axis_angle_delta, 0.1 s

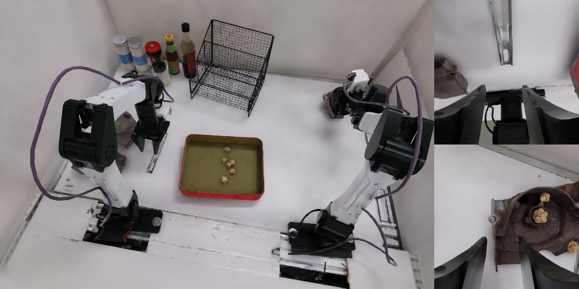R 491 -400 89, 88 22 -42, 28 -95 10, 40. L 227 274 80, -16 0 -99, -18 -98 3, 45. Camera -171 22 826, 50 3 -86, 8 -100 2

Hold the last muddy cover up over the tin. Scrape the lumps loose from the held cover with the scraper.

right gripper: 4.0
left position: 0.1 -0.2 -0.5; rotation: 0.66 -0.33 0.67 2.2; gripper: 4.4
